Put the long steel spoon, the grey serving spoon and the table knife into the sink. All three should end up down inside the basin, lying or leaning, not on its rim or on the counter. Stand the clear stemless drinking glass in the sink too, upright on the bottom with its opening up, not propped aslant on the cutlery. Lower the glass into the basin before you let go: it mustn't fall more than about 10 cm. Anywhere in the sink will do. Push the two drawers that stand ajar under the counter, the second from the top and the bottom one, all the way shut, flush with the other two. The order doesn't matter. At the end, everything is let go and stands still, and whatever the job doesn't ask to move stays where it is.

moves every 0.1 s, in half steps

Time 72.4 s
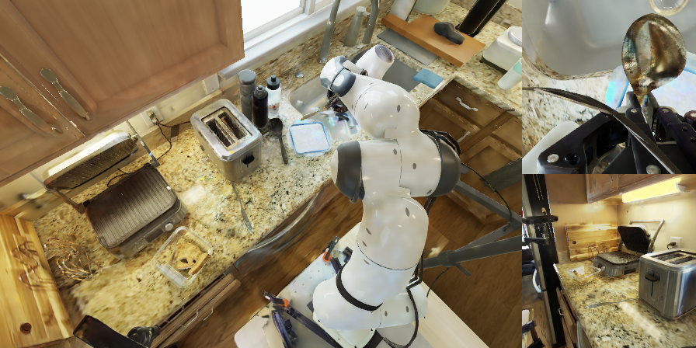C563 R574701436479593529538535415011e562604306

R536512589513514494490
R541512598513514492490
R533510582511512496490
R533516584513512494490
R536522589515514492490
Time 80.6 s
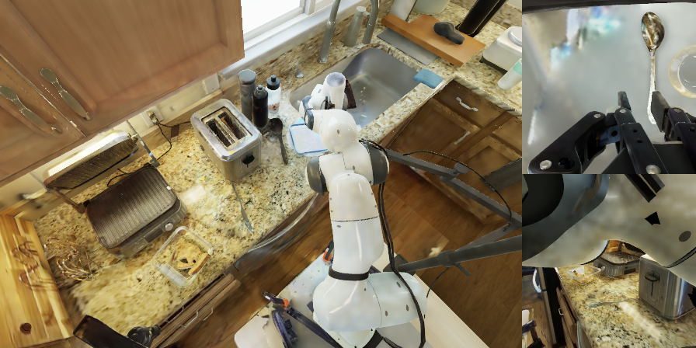C563 R586742463516593533519530407027e558648329

R440378391491544529500
R437412387492542527500
R437440389492540525500e467370438
R442460395492538525500e475394441
R445474402493534521500
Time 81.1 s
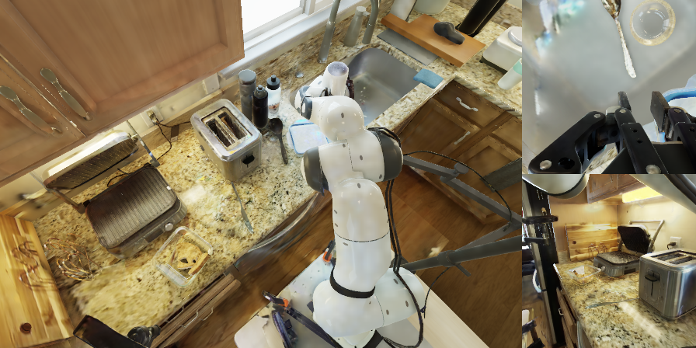C563 R574727445510596526493527404027e551622319

R446480408495532519500
R445482412497530518500
R458482436500524514500
R459480439502524514500
R459476439502526514500
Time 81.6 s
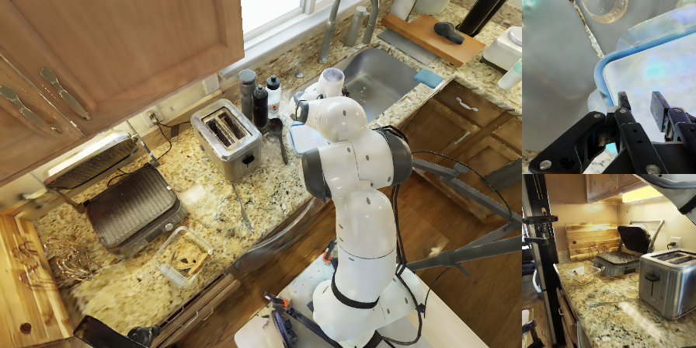C563 R565726430505598521478522405027e548611311

R456474434501528516500
R464476448502524514500
R460474447502524514500
R458472445502528514500
R453472438503530517500
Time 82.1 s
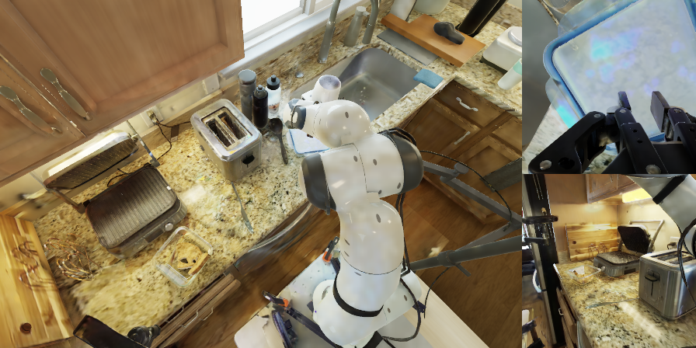C563 R556724417501598519465518408027e546603303

R463472454504526515500
R459472451504526515500
R458470449501528516500
R452470444501530516500
R460472459504524515500
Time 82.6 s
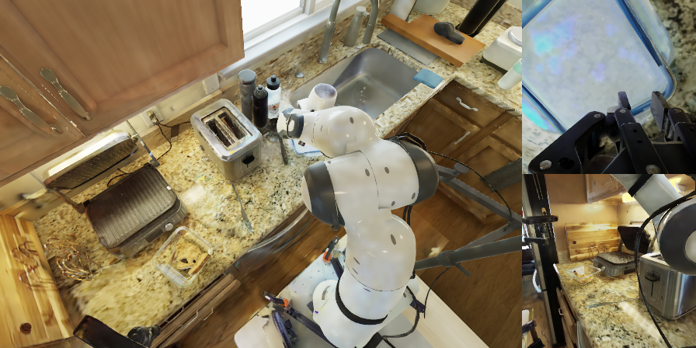C563 R547723404497599517453514413027e546597294

R458472457504526515500
R455472454503528517500
R449472449503532519500
R457472463504526515500
R455472462504526515500
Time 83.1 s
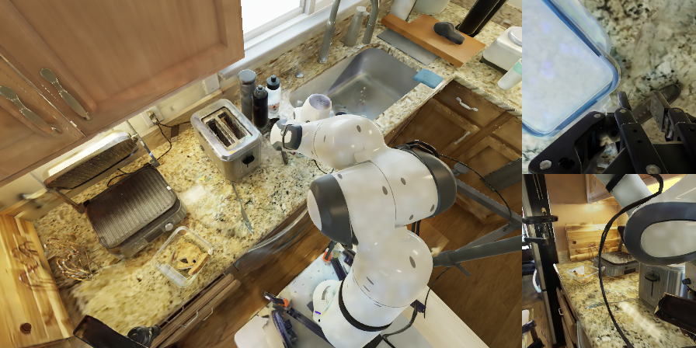C563 R538722392493598516442509419027e547591286

R452472460504526513500
R446472455504528513500
R457472467504524511500
R457472467505522509500
R457472465505522507500
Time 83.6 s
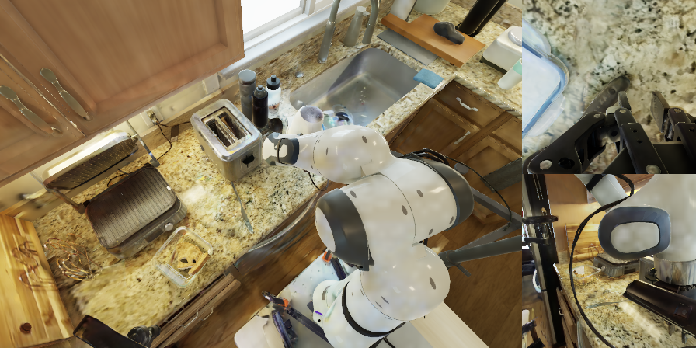C563 R528722381490598517433505426027e548588280

R452472460505524505500
R460472471505520505500
R454474470505520507500
R452474470505522507500
R447476465505524507500
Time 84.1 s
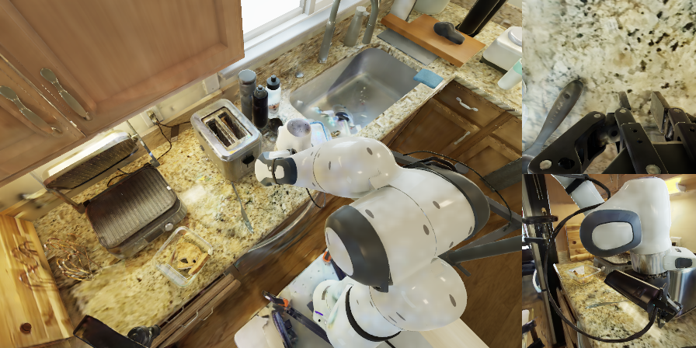C563 R517722369490598518425505434027e550585273

R455476477505520507500
R451476476505520507500
R448476473505522507500
R438476468505524507500
R447476479505520507500
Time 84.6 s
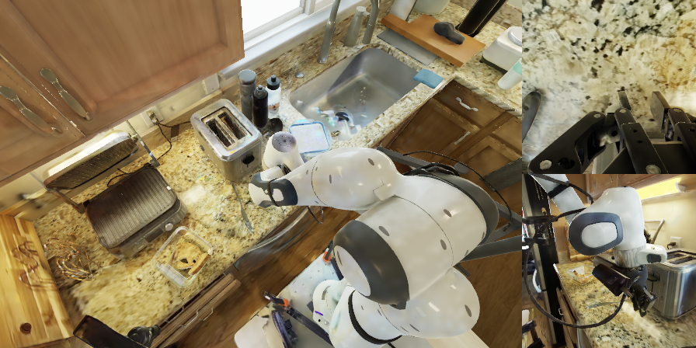C563 R508723359491598519420504440027e551584270

R443478477505522509500
R443478477505522509500
R436480471505526509500
R446478481505522507500
R443482479505524507500
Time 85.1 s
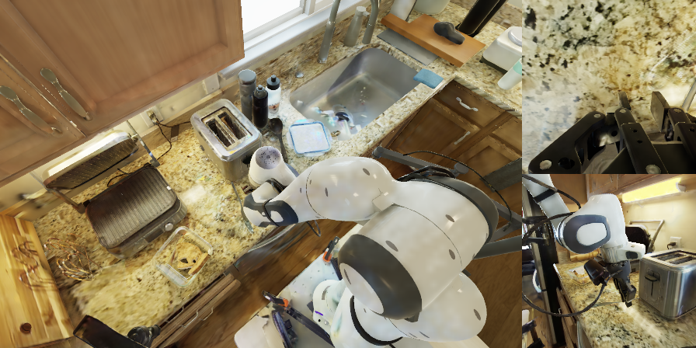C563 R496723348491598520414503449027e551583267

R441486478505526509500
R439488478505528509500
R439496478503522509500
R446500485503516507500
R452504496503512505500
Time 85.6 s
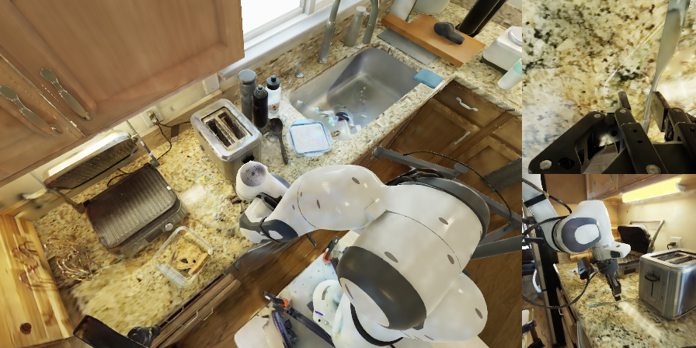C563 R487725337490597521410500457027e550583265

R466502511504510503500
R471508520504508503500
R474512526504508503500
R474514526506508503500
R474516526504508503500
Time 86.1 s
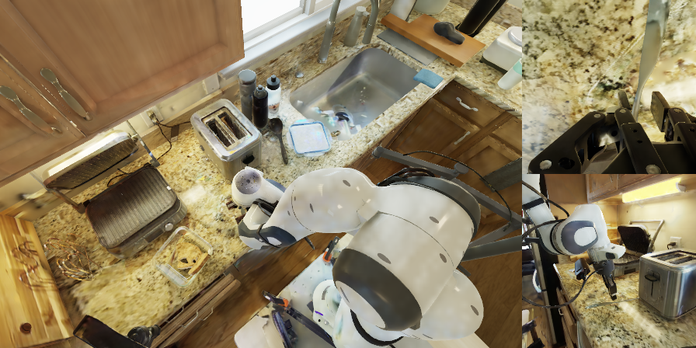C563 R484727334490597521409500458027e548584266

R474514526504508503500
R475512528504508503500
R473510528504510503500
R473510528504510501500
R477506531504508501500
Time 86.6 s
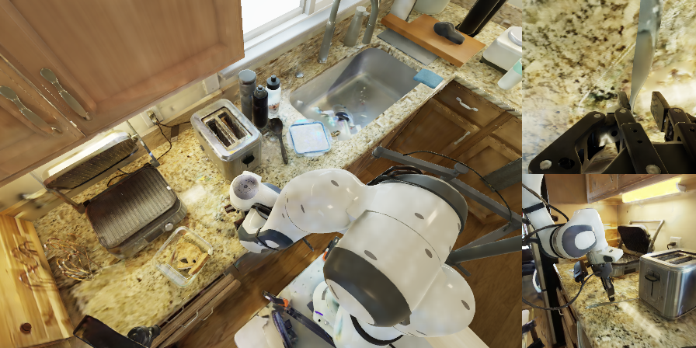C563 R482730331490597521409500458027e545585267

R478502537504508503500
R481498542504508503500
R481496542504508503500
R481496542504508503500
R481496542504508503500
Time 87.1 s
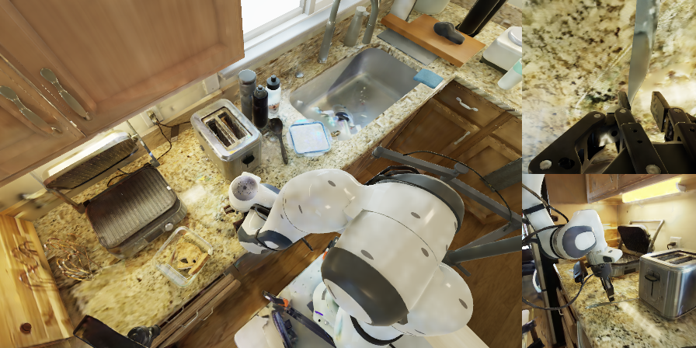C563 R481730331490597521409500458027e544585267

R483496540504508503500
R488500535504506501500
R496502524
R500502512
hold
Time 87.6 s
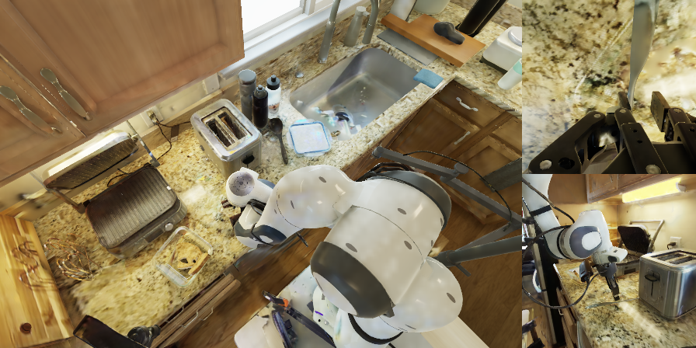C563 R479731336490597523408500461027e541586269

R503496496
R503494496
R503494496
R503494496
R503494496
